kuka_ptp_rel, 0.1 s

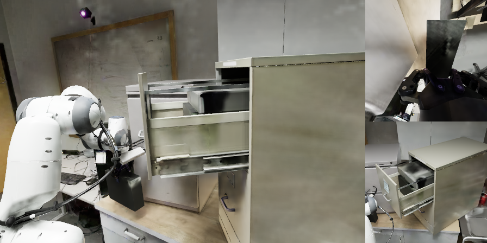R joints 24 21 6 -110 3 138 -55, 568 335 206, 9 14 -99, -99 14 -7, 56. Camera -168 -555 750, 81 54 -23, 54 -84 -6

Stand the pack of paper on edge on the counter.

PTP_REL {A1 -0.06, A2 1.46, A3 0.01, A4 0.26, A5 -0.12, A6 1.21, A7 -0.20}
GRIP(16.0)
